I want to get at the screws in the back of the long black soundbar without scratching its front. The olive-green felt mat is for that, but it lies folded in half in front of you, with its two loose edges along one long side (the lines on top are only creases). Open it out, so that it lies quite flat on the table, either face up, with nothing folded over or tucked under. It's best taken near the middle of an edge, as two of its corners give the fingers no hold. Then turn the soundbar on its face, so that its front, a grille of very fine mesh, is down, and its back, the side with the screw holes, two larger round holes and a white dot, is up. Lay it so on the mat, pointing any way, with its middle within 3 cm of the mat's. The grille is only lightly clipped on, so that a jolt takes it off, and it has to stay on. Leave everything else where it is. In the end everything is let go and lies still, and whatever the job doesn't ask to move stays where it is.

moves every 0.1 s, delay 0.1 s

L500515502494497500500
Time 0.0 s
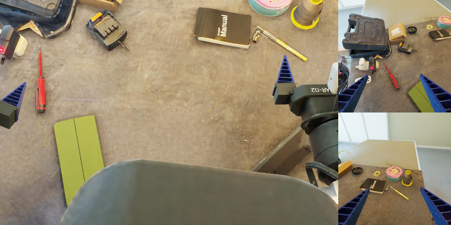C573 R564669333498528596600499503104e571658201 L425666323529555578593503463104e395643207

L500531504489493500500
L502528504490495500500
L505528502489495499500
L504533501486492500500
L505524501490495500500
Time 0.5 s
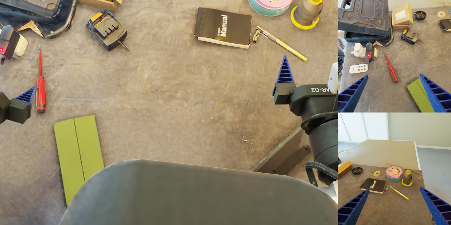C573 R564669333498528596600499503104e571658201 L425680324520570569597498474104e396647216

L508522499490495499500
L508531495485491500500
L509520498491495500500
L511517495491496500500
L512524488485492500500
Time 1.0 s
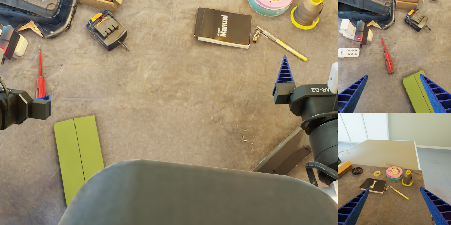C573 R564669333498528596600499503104e571658201 L428693322512583555599495487104e400652227

L520524484483491499500
L520521482484491500500
L521517478484492500500
L522514475484492500500e503500523
L514507485491495500500e492493516
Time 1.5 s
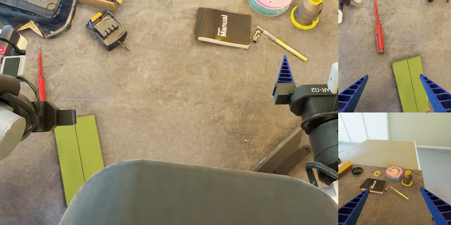C573 R564669333498528596600499503104e571658201 L437704311504596529600494506104e406656239

L512504484491496500500
L515505479489494500500
L516504481490495500500e488488520
L510503484492496501500e483484519
L508501487494498500500
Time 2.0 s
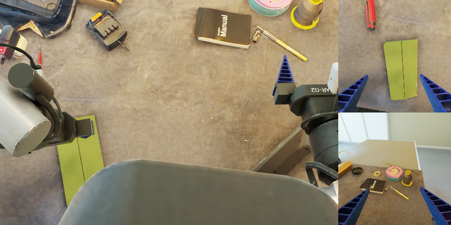C573 R564669333498528596600499503104e571658201 L444707301501599512598497518104e404653248

L508501489495499500500
L505500491496498500500e493491511
L504500493497498500500e492490510
L503500496498499500500
L504500496498499500500
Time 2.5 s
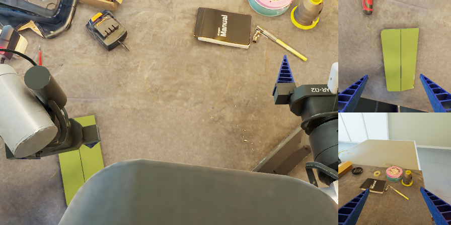C573 R564669333498528596600499503104e571658201 L446707296501600504598498522104e400648253

L503500495498499500500e493491510
L504501495497499500500e490487512
L502500497
L503500497
Le495493506
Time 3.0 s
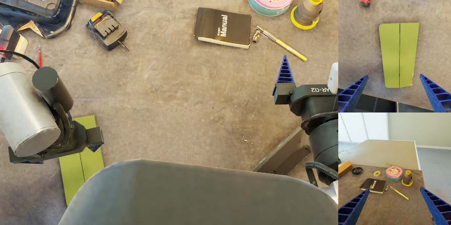C573 R564669333498528596600499503104e571658201 L448707293500600501597499523104e398645256

Le495492506
hold
hold
hold
hold
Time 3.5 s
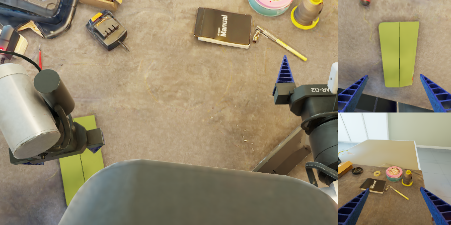C573 R564669333498528596600499503104e571658201 L448707293500600500597500523104e396643257

hold
L495507499499499500478
L490515497499499500478
L487519495499500501466e487489496
L489518495499500501476e487487499
L492511497499500500487
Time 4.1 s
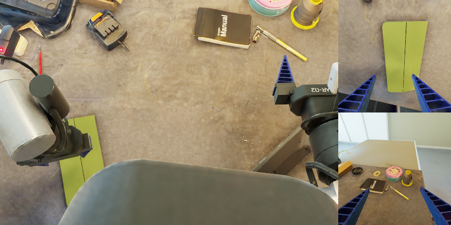C573 R564669333498528596600499503104e571658201 L445713292500600500597500524067e394641256

L495509497499500500482
L494510497500499500483
L495510497500499500491e495494500
L496508497e495493503
L497506500
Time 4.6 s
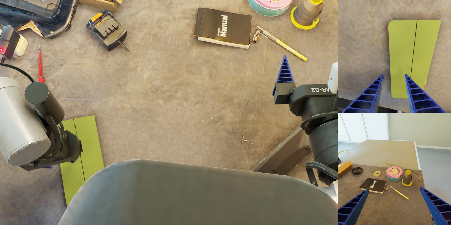C573 R564669333498528596600499503104e571658201 L442717291501600499597499525044e391639255

L499506500
L499506500
L499506499
L499506499
L499504499
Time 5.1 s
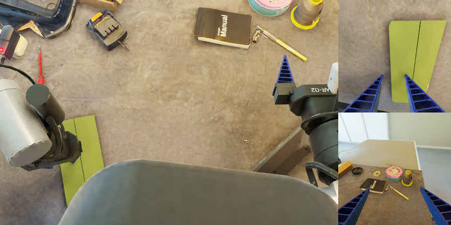C573 R564669333498528596600499503104e571658201 L442720291501600499597499525044e391639255

L499502499500500500460
L499501499500500500460
L499501499500501501470e499497503
L499501500500501501490e499497504
L500500501500500500493
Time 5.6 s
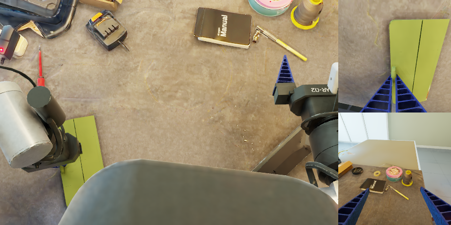C573 R564669333498528596600499503104e571658201 L442721291500600499597500524008e391639255

L500500500500500500493
L500501500500500500493
hold
hold
hold
hold
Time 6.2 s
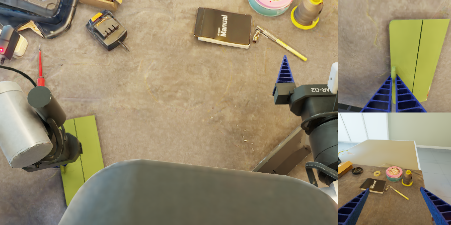C573 R564669333498528596600499503104e571658201 L442721291500600499597500524008e391638256

hold
L502489501
L503479501
L508473504
L512472505
L519472507
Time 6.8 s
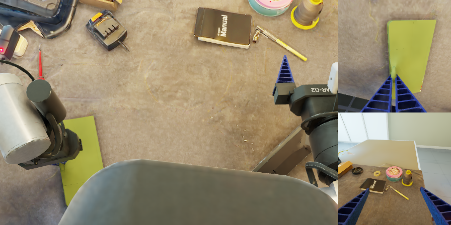C573 R564669333498528596600499503104e571658201 L444713291500600499597500525008e391636259

L524473508e509490528
L529478510e513490533
L530483511
L519491505
L520496506
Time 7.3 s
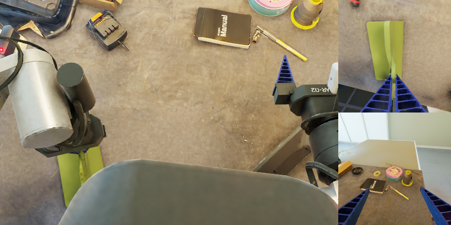C573 R564669333498528596600499503104e571658201 L457702295501600500597500524008e398634271

L528499508e521493527
L522499506e512486524
L519503507
L526508508
L520506506
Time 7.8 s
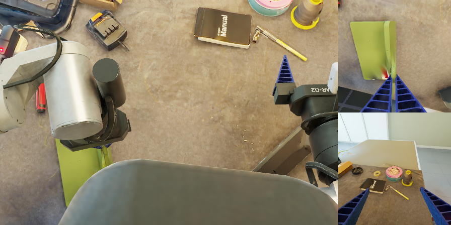C573 R564669333498528596600499503104e571658201 L469702298501600499597500524008e407633280

L516510505e514494513
L521516507e518495515
L515511504
L510512503
L511514504
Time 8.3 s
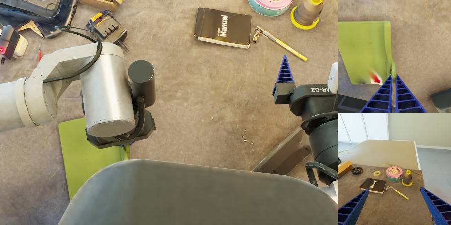C573 R564669333498528596600499503104e571658201 L478708300500600499597500524008e416633285

L511514502
L506508502e507497505
L505507501e505496505
L504507502
L504508501
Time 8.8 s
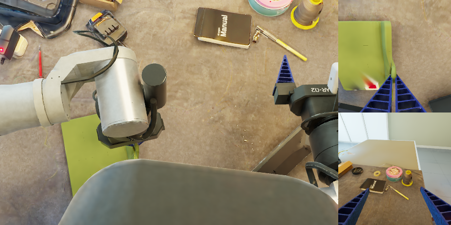C573 R564669333498528596600499503104e571658201 L482713301500600499597500524008e420634286

L503506501
L501506501
L502506500
L502505500
L502505500
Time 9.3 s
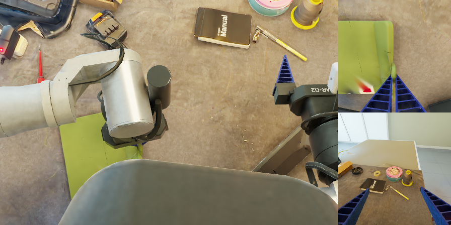C573 R564669333498528596600499503104e571658201 L483716302500600500597500524008e422635286

L501504499
L500502499
hold
hold
hold
R507514502494503503500 L501499499500500500529
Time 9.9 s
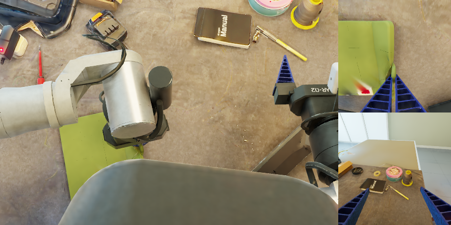C573 R564669333498528596600499503104e571658202 L484717302500600499597500524008e422635286

R514527505487507505500 L502496500500500500529
R511519505491505504500 L501496500500500500521
R510518504491505504500 L500488500500500500505
R514529503486507506500 L498481500
R514530502485508507500e510500526 L492474500500500500508
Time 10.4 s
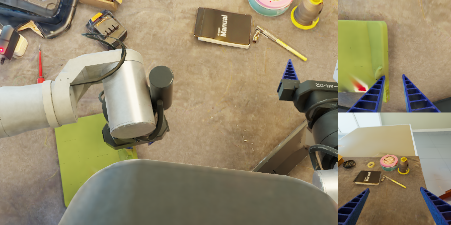C573 R569680333503546589599507493104e571660208 L484714301500600499597500524036e421634286

R514529500484509506500e512498526 L486470497500500500508
R510525497485507505500 L482469496501500499514
R506520497487506505500 L480471494501500499510
R507515497490505504500 L483478495500500500505e481478502
R504513495491505504500 L483478494500501500510e481475502
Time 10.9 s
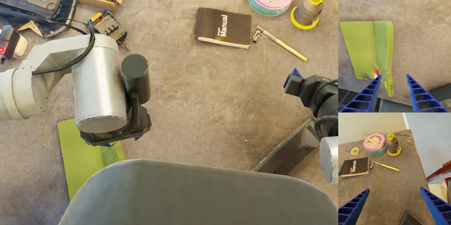C573 R574693332508567573596514477104e574660220 L475700299500600499597500525052e412627287

R505516492489507505500 L480474495501501500510
R503513494490506504500e506497514 L483478496501500500506
R503512491489506505500e507495516 L492489499
R502515485485507506500 L498496499e497489503
R501514482484508506500 Le499488504
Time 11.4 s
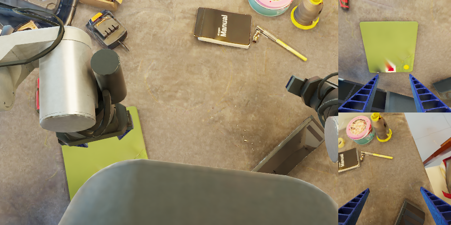C573 R576701327508582557591517462104e575659228 L468692297500600499597500524061e404619286

R498511483485508506500
R496508480484508507500
R495505478484508507500e508492517
R493502478485509507500e510491515
R493501476484508506500
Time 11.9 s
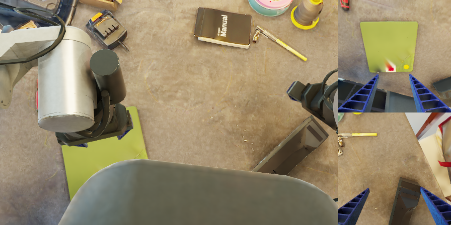C573 R574706316502595530581516444104e577656237 L468691298500600500597500524062e404616287

R490498475484507506500 Le500491503
R489495475485508506500 Le500490503
R491493475485507505500
R492493478487505504500e529476510
R494494484490504503500
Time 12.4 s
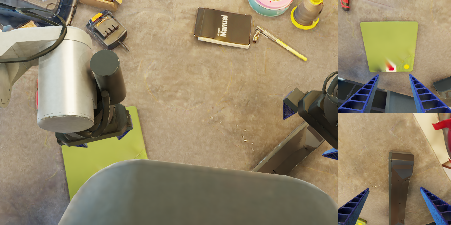C573 R567704303491600503570508429104e588648243 L468691297500600500597500524062e404615288

R495496488493503502500
R495496490494503502500
R496496491495502501500e511488504
R497496493496502501500e511488504
R498498495497501501500
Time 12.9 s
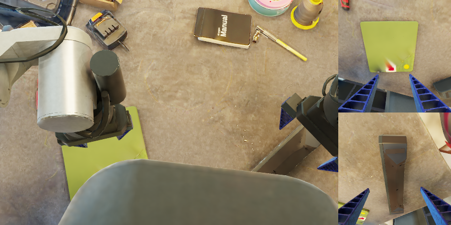C573 R564701297487599492566503425104e594642246 L468691297500600499597500524062e404614288

R498498496497501501500
R498498496497502501500
R497498496e511486503 Le500494502
R497498496498501501500e514483504 Le500494502
R501498497
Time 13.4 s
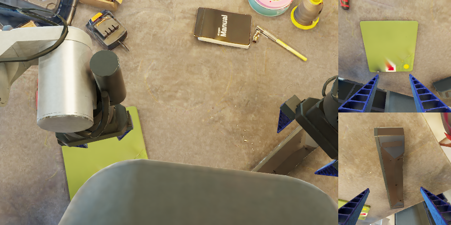C573 R562700294484598488564501423104e597638246 L468691297500600499597500524062e404613288

R499499500
hold
Re503496502
Re503496501
hold
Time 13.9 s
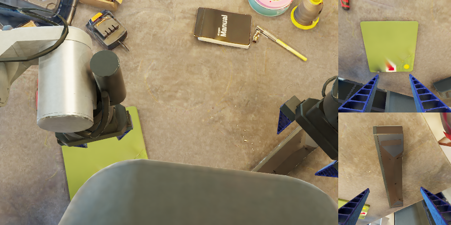C573 R562700294484598487564500423104e599636247 L468691297500600499597500524062e404613288

hold
hold
R494514496498499502489
R488527493496498504489
R490525492496498503493
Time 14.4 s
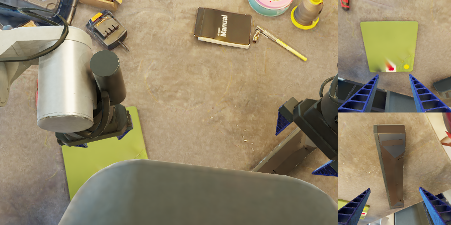C573 R559705293481597485565501424095e598636247 L468691297500600499597500524062e404613288

R493523493497499502492e502496502
R493524494498499501493e503495503
R496521493
R495517495499499501495
R497515496500500501495
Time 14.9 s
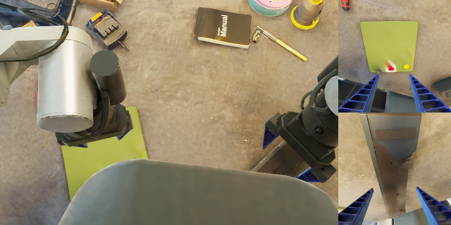C573 R556714291480596482566500425087e597638248 L468691297500600499597500524062e404613288

R499513496
R498510496e501498501
R498507497e501497503
R500506498499500500492
R499507499500500500492
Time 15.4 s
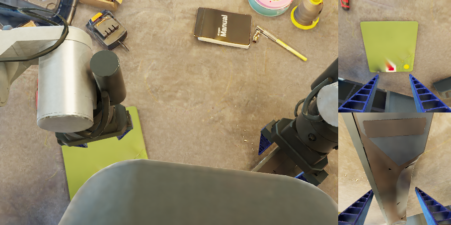C573 R555720289479596482566500425082e596639248 L468691297500600499597500524062e404613288

R498507499500500500495
R499507498
R500505498
R500503498500500500478
R500502499500500500478
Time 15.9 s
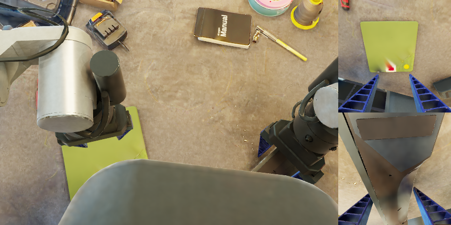C573 R555722289479596482566500425071e595640248 L468691297500600499597500524062e404613288

R500501498500500500487
hold
hold
hold
R500501499499500500460
hold
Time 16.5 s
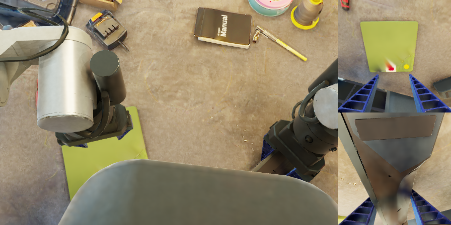C573 R555723289479596482566500425057e595640247 L468691297500600499597500524062e404613288

hold
hold
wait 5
R499493499 L501500501501499496500
R499485499 L502499501502497493500
R496481501499504499490 L501500500503497493500
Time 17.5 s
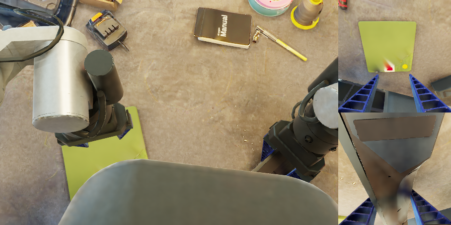C573 R554721288479596481566499425057e595639248 L468691298504600500597496526062e402612287

R493481504498507498490 L503500500503497492500
R488483504497510498490 L503499500503496492505
R485485505496514497490 L502499501503496492505
R482487504495515497490e497495512 L503499500503497492505
R482488504495516497490e497493513 L503500500503497493500
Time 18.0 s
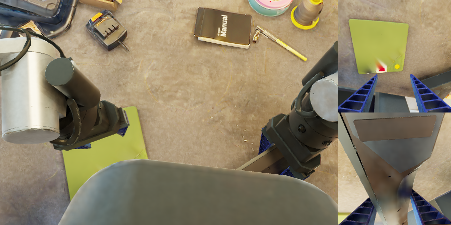C573 R550714289480595478549490413057e595638250 L470690298519598506593480531066e394611281

R483490504494516497490 L505500500502497492500
R482490504494516498490 L505499500502497492500
R481490503494516498490 L504499501503497492500
R482490504493516498490 L505499500503497492500
R481490504493517499490e497494511 L506500500503496493505
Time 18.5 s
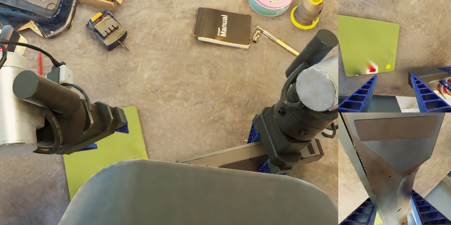C573 R540710291477593472516475404057e592638255 L473690299534593512586464536068e387610274

R482490504493517499490e499492510 L507500500503496493505
R484492503493516499490 L507499499503497492505
R480492503493517501490 L507499499503497492500
R479491504493517501490 L508500499503497492500
R480492504493517501490 L508500499503497492500e495509486
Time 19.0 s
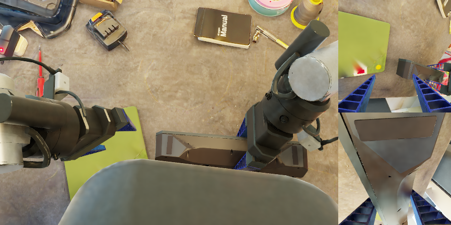C573 R531706292469590468488463408057e589637258 L477689299545587519578451538074e383611268

R480493503494517502490e500499501 L508500499502496493500
R479493504494517503490e502499499 L510499500502496492500
R481494502493516503490 L512499500503497492505
R478494503493517504490 L511500499503497492505
R478494503494517504490 L512499498502497492505
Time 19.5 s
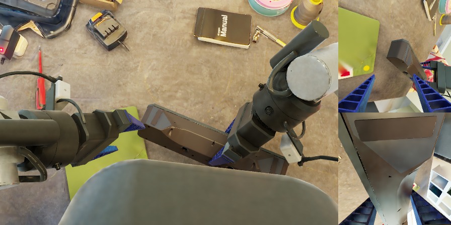C573 R521704294455584469462451422057e588639257 L482688299556578527568438540078e381615262

R478494504494517504490 L511499499502496492500
R479494504495516505490 L511499500503497493500
R482495503496513505490 L509500498502498494500
R485495502497510504490 L508500499501498495500
R491496502499505502490 L504501500501498497500
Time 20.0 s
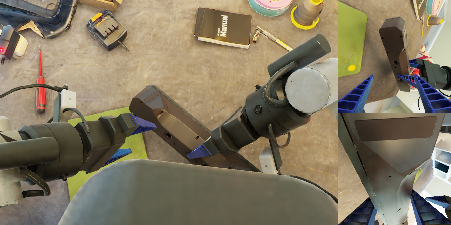C573 R511703295442578476445441441057e588643253 L488688298564569532557428541081e380621257

R493496502499504502490 L503500501
R492496503499506502490 L504500500501499498500
R492496502499505503490 L504500501501499497500
R493497502499504503490 L503500500
R493497503499505502490 L503500501501499498500
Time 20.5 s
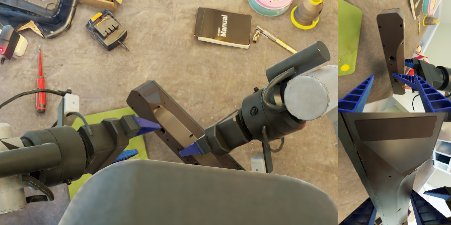C573 R508702296438575479442438447057e587645251 L490687298567566534553426541081e381624254

R493497503499505502490 L503500501e502509491
R493496502499504502490 L503501500501498498500
R495496502500503501490
R497496502 Le499499500
R498497502
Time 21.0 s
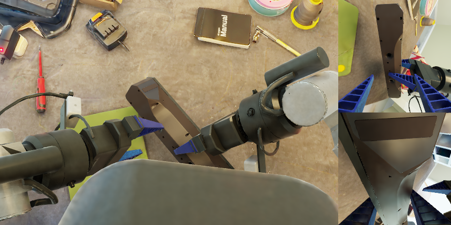C573 R506702296435574482440436453057e587646249 L491687298568563537549423541081e382628251

R499497502
R499497502
R499497502
R499498502
hold
